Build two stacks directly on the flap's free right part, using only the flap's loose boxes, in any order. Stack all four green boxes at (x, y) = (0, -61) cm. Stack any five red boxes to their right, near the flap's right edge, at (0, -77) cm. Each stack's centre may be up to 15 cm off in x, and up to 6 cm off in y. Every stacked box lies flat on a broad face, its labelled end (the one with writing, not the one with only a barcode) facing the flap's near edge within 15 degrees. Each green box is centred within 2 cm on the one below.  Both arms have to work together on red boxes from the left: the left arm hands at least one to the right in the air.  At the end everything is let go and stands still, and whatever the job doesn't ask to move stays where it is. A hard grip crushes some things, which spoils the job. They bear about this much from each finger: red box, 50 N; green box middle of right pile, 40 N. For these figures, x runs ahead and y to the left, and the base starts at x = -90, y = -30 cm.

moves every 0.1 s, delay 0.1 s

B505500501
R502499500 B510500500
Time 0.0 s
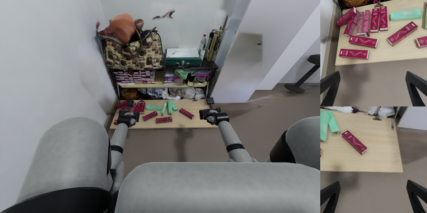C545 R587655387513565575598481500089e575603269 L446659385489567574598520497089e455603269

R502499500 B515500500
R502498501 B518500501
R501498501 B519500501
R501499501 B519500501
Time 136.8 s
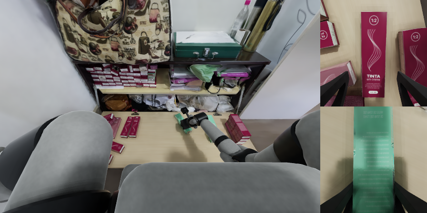C546 R543676374478587545591501542045e572597279 L416657332529595489469498405065e413566261

R500501499500500500489
R501501500500500500489
R500501500500500500494
R500501500500500500494
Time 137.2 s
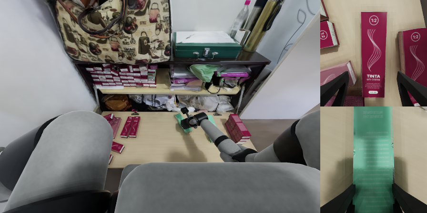C546 R543676374478587545591501542041e572597279 L416657332529595489469498405065e413566261

R500492500500500500494
R500484501500500500505
R503472501501502500500
R507467497
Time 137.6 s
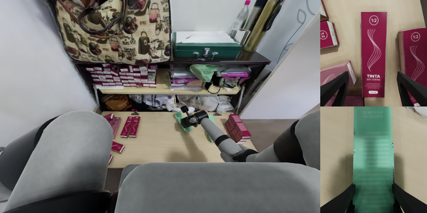C546 R543671374479587545591501541041e573598278 L416657332529595489469498405065e413566261

R520464489500507500500
R534467479499512499500
R543473472499515499500
R541476469499515500500
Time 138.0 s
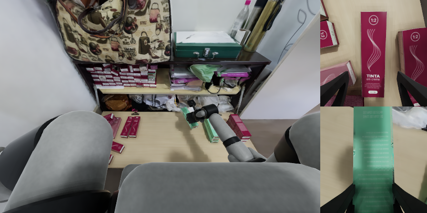C546 R555653369487586549596500527042e578601269 L416657332529595489469498405065e413566261

R540476469499515500500
R539475470499514500500
R525483479500513501500
R511492488500512501500
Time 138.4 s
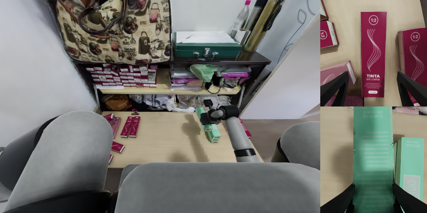C546 R573643359500587550600497505042e577605259 L416657332529595489469498405065e413566261

R498499495500506502500
Re488504500
Re493503500
R497500499
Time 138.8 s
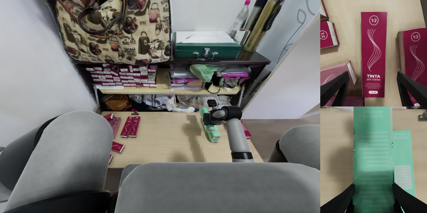C546 R573643358502587550600498500042e572608258 L416657332529595489469498405065e413566261

R497501499
R497501500
hold
hold
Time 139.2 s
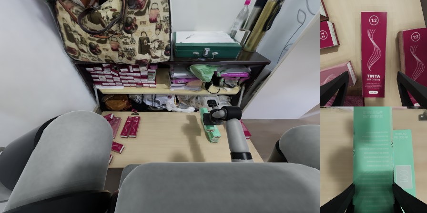C546 R572643357501587550600499500042e572608258 L416657332529595489469498405065e413566261

hold
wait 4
R508502500 L502508499
R516505500 L503514498
R522506500 L506518498499500499500
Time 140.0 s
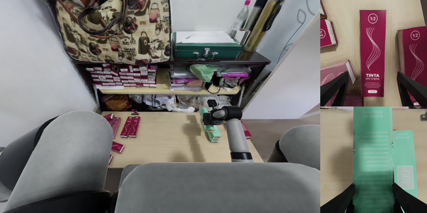C546 R573643358500587550600500500042e572608257 L415658331528595488469497405065e413567261

R522507500499500500500 L509519499
R520506501 L508518499
R520506500 L508516499
R518504502 L507515500
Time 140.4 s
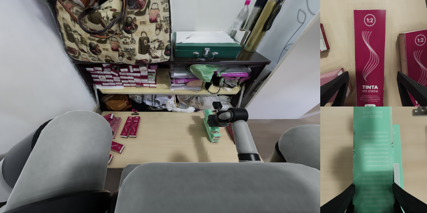C546 R582647357499587549600501500042e577606256 L417666330528595487469496405065e416572263

R517504503 L507514501
R514506502 L506513501
R512506503 L506512501
R508508502 L506510501
